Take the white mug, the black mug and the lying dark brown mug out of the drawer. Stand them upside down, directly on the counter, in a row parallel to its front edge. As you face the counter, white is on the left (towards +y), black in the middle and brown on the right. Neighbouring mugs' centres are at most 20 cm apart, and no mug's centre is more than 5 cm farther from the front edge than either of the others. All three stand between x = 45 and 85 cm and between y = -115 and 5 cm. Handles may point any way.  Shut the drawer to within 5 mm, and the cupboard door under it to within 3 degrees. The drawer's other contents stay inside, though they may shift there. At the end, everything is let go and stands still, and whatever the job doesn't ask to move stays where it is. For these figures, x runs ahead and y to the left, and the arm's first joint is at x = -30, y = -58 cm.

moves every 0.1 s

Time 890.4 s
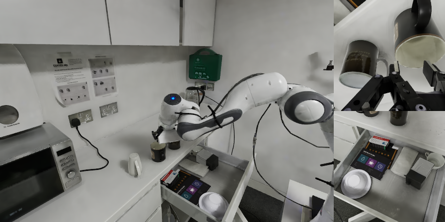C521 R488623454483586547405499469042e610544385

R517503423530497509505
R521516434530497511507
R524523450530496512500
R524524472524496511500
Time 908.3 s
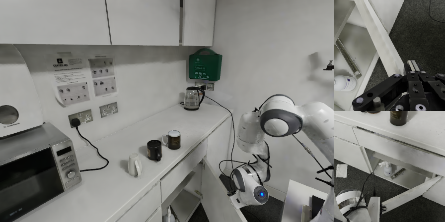C521 R598721444497577564594524476000e602559394

R457498490504495500500
R445499489505493500500
R438500490505492501500
R436501492505492501500
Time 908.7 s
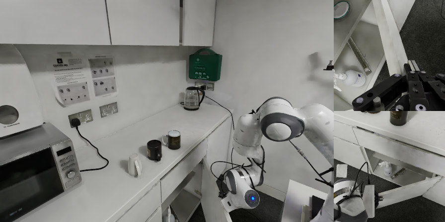C521 R581721442492574567595525482000e599560390

R438502497506492500500
R441503502506493500500
R443504507506493500500
R443505510506493500500
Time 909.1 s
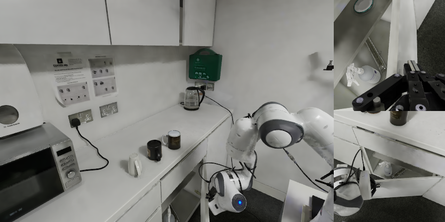C521 R561721443486571569596528491000e595565387

R443506513506493499500
R443506515506493499500
R444507517505493500500
R446507518505493500500e491528505
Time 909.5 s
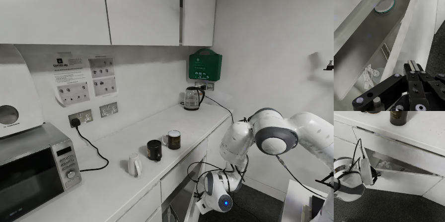C521 R543721448481567572596528499000e592571387

R452507519504494500500
R457508519504494500500
R465508518503495500500
R470508517503495500500
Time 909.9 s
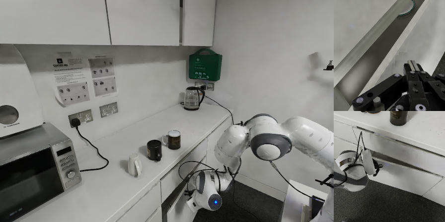C521 R529722454476563574595529506000e590578389

R475507515502496500500
R478506513502497500500
R483505511
R487505508
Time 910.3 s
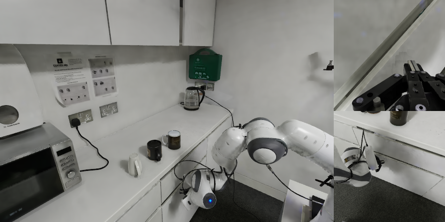C521 R523723458473561574595530509000e590583390

R490505506
R492504505
R502500496
R512496486
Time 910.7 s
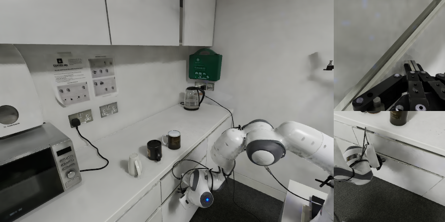C521 R519723461473561574595530510000e589585391

R525488470499500499532
R535479456500500499532
R540468448500500500540
R542459445502500501540
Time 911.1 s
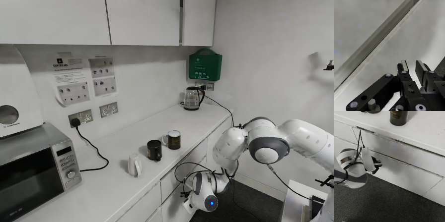C521 R525723451474564572595528509023e589580388

R538459453503500501540
R535462462503500501540
R528470476503500501540
R523477487502501502540
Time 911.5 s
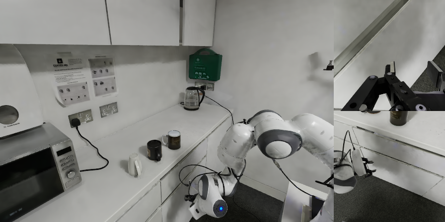C521 R530717440474564573596528510057e591570382

R518482494502501502534
R514485497502501502526
R512487497502500502517
R511487498503500502509
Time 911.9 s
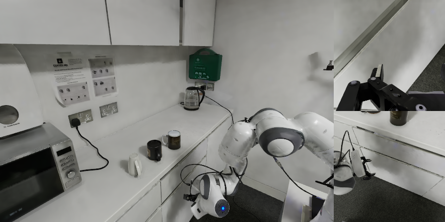C521 R532715440474563573595528509087e592568381

R510489497
R509493496
R506496495
R503499497
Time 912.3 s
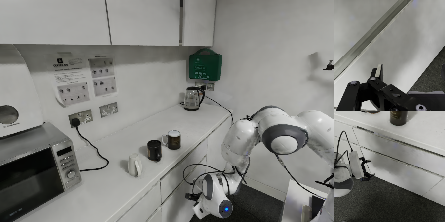C521 R534712439473562574595529510087e592565380

hold
R499502502
R499502503
R499502503
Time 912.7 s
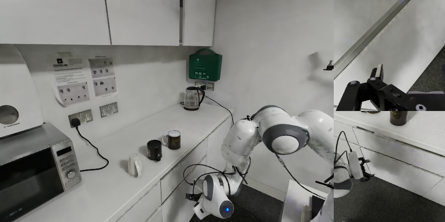C521 R535712439473561574595529510087e593565380

R499503502
R498503501
R498503501
R498503501
R498503501
R498503500
R498503500
R499503500
R499503500
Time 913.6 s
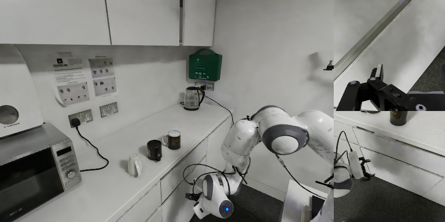C521 R534712439473561575595529510087e592565380

R500503500
R500502500
hold
hold
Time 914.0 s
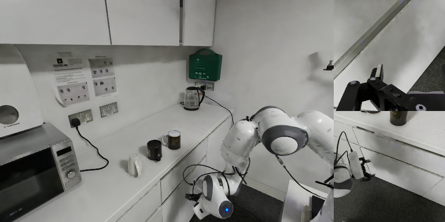C521 R534713439473561574595529510087e592566380

hold
hold
hold
hold
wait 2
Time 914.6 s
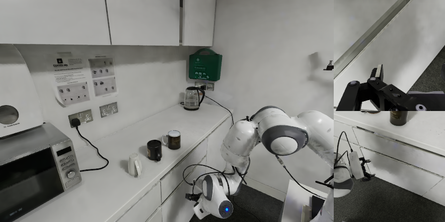C521 R534713439473561574595529510087e592566380

hold
hold
hold
hold
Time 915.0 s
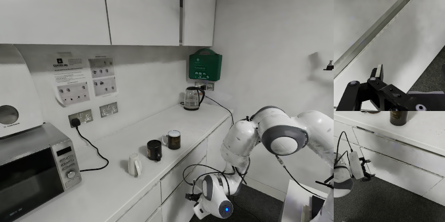C521 R534713439473561574595529510087e592566380

hold
hold
hold
hold
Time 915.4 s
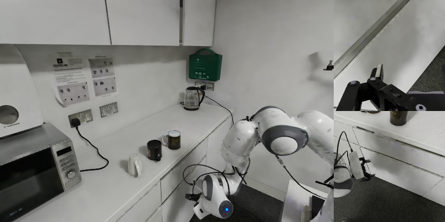C521 R534713439473561574595529510087e592566380

done
